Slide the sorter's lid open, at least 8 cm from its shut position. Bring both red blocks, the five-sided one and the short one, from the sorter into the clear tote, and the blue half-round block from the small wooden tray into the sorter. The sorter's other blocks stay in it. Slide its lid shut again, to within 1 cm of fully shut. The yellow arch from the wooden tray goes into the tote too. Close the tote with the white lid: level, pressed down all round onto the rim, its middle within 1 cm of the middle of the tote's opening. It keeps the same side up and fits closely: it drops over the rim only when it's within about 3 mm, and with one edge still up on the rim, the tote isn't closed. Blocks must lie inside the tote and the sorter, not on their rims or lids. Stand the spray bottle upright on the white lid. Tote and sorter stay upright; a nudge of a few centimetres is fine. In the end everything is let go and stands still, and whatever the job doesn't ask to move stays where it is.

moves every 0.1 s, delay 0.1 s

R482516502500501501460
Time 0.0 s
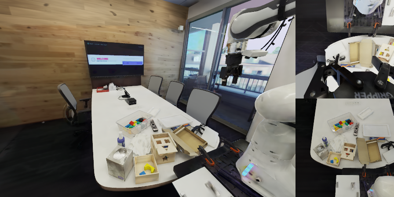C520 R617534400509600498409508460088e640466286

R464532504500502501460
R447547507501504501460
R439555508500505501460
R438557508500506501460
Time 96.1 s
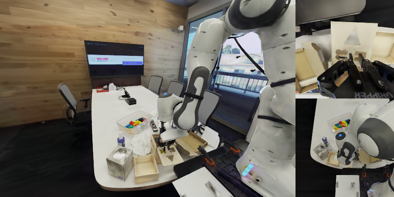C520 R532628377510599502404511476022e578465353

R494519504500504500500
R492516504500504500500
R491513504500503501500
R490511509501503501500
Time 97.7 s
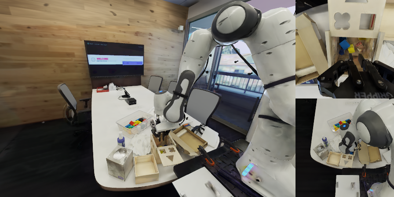C520 R526631402509600504403510478022e575471364

R491510512497501499500
R491509512497501499500
R492509512497502499500
R492509511497502498500
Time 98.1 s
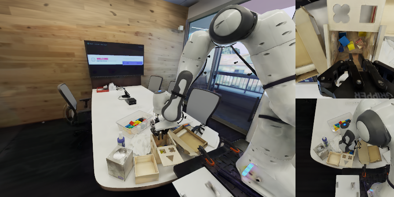C520 R526631405509600504403509478022e575473365

R492509510497502498500
R491509510497502498500
R492509507497502499500
R493509505497501499500
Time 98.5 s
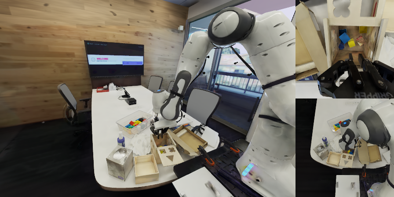C520 R525631408509599504403510478022e574473366

R494509502497501499500
R494509501497502499500
R494509501497502499500
R493509501497502499500
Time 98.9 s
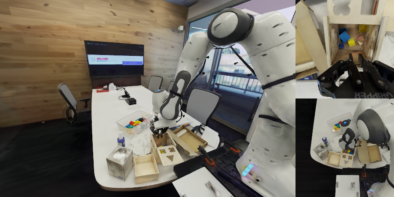C520 R525631408509600504403510478022e574474367

R494508501
R496506501
R498504501
hold
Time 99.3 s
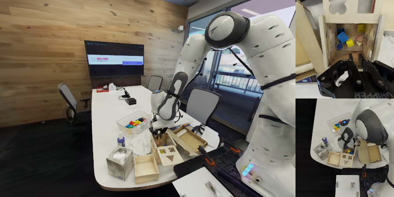C520 R523633408510600502403510479022e573475368

hold
R501498500
R501497499
R501497499
R501497499
R501497499
R501497499
R501498499
R501498499
R502482494
R503467490501500499500
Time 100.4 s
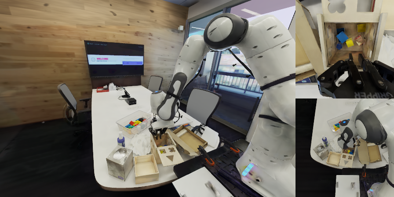C520 R523634409510599502403510479022e573476368

R507468475
R511474462
R515484450
R514493458
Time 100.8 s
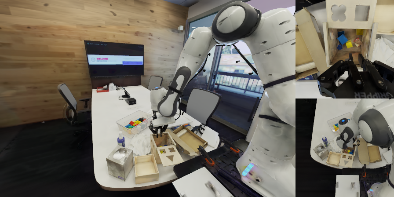C520 R523626403511599502403511478022e576470364

R513496459
R512498460
R511499459502501502500
R509499464502501502500
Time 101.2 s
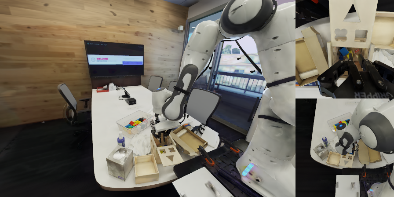C520 R528625389513599500403513478022e578466358

R507503469502501503500
R505507476503501503500
R504510481503501503500
R503510485503501503500
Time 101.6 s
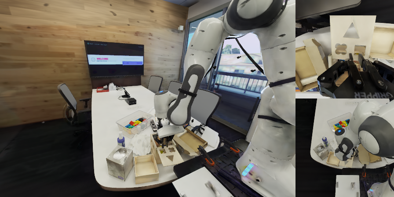C520 R530626379513599500403513478022e578465354

R501512493503501503500
R499513499503501502500
R499514502503501502500
R498516504502501502500
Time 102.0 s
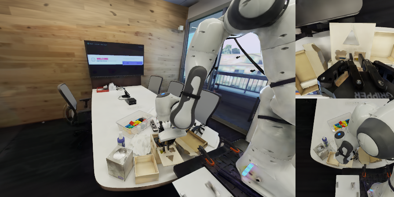C520 R531628377513599500403513478022e577466353

R497518504502501502500
R496518504502500502500
R495516505503500502500
R494513505503500503500
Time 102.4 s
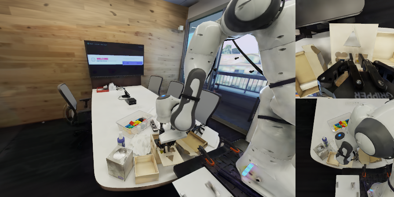C520 R532630376513599500403513478022e576467354

R493510505503501503500
R494510504502501502500
R495510504502501502500
R495510504
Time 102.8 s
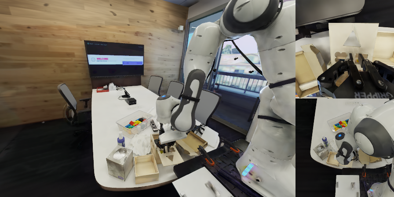C520 R531631377512599500403512478022e575467354

R496509503
R497507502
R498507499
R498507499
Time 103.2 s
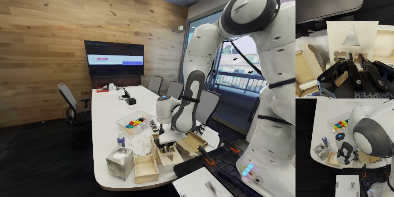C520 R531631378511599502403511479023e574468355

R498507499
R498507499
R498507499
R498507499
R498507499
R498507499
R498507499
R497507504
R496508509
R495508516
R494508522
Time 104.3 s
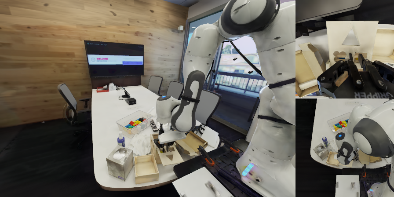C520 R530631379511599502403511480023e574468355

R493508526
R494508529
R494508531
R494508531499498498500
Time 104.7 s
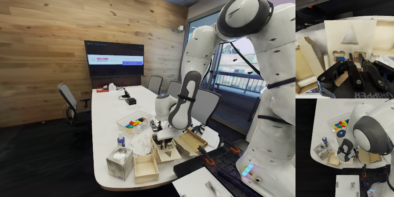C520 R528631387509600503402509481023e574469358

R494508533499498498500
R494508533498498497500
R494508533498498497500
R495508529498498497500
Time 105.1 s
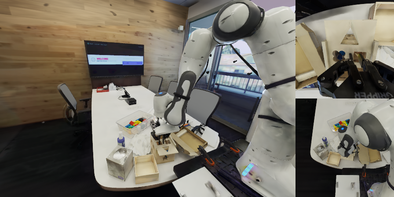C520 R525631397509600504402510481023e574471362

R496508523498498498500
R498508514497498498500
R499508510497498498500
R500508507497498498500
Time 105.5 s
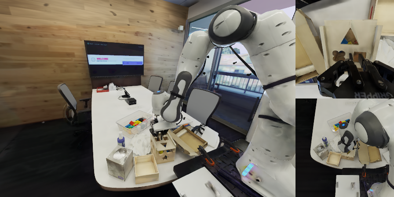C520 R524631404509599505402510480023e573473364

R500508506497498498500
R500508506497499497500
R500508506496499497500
R500508507496499498500
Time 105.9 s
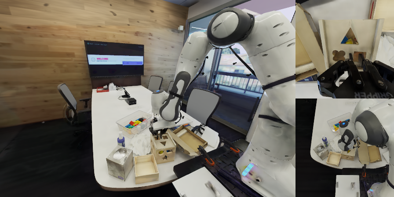C520 R523631407510599505403510480023e573474366

R500508507497499498500
R501508505497499498500
R502508502497499498500
R502508500497499498500
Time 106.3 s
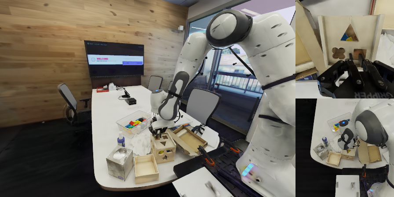C520 R523631409510599505403510480023e573474366

R502508500497499499500
R502508500497499499500
R502508500497499499500
R502508500497499499500
R502508500497499499500
R502508500497499499500
R502508500497499499500
R502508500497499499500
R502508500497499499500
R502508500497499499500
R502500501497499499500
R502491500497499499500
R503473502497500499500
R505455504497501499500
R514441516497508499512
R523433525497514500512
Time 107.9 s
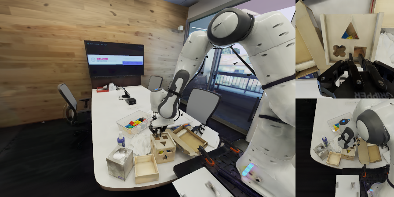C520 R523626411511599505402511482025e576472366

R533445534497519501510
R541460538497523502500
R545476539496525502500
R545486538496526502500
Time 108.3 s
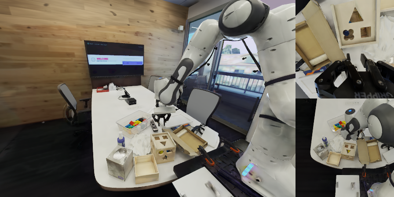C520 R532614426509600503400509503035e585466366

R542490537496527503500
R538490538497527503500
R534490540497527503500
R533492542498528503500
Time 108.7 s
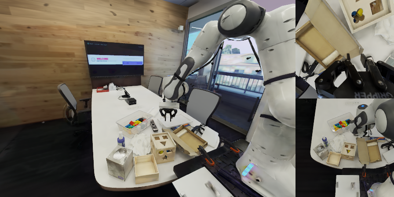C520 R545613438508600501404507526035e589466370

R532494544498528503500
R532497544497528503500
R531499545497528503500
R531499546497528503500
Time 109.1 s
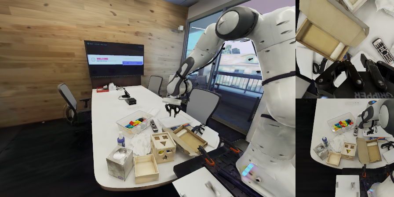C520 R557612452505600501414504552035e592467374

R530500547498527503500
R529501547498527503500
R529502547498528503500
R528502548498528503500
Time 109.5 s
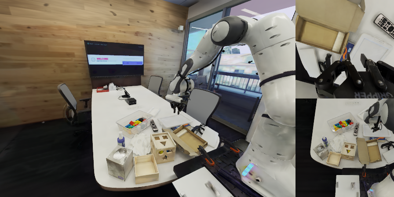C520 R568612467504600501432502573035e593471381

R525502544498525504500
R521502540498523504500
R514501530497518504500
R507500522497514503500
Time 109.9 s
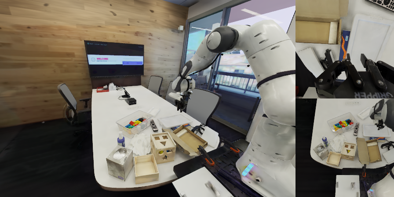C520 R579614481503600502452500588035e594477387

R499498512497509503500
R494497505497505503500
R492496500497503504500
R492495498497502504500
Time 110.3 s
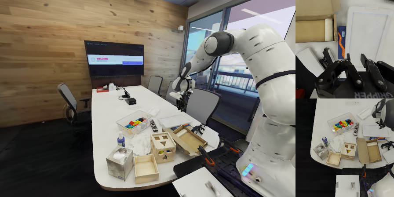C520 R582615485503600502459500591035e594480390

R493495497497502504500
R493495497497502503500
R494495498497501503500
R496496498
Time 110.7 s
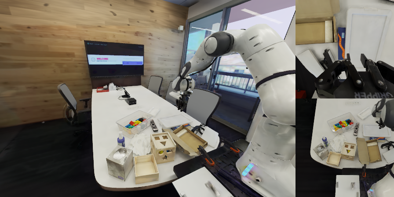C520 R580614485502600500461500592035e594480390

R498498499
R499499499
hold
hold
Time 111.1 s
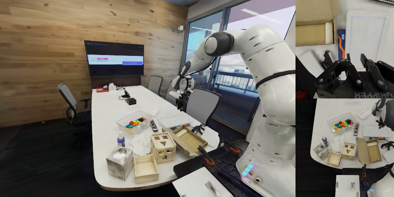C520 R580614485500600499461501592035e594480390

hold
hold
hold
R497513496
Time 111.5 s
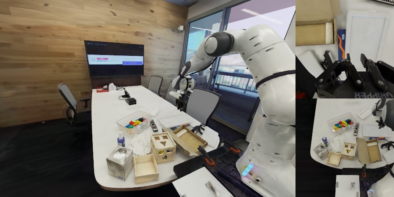C520 R580614485500600499461501592035e595480390

R495528494499501499500
R494538492
R494549493
R493553496501502498500
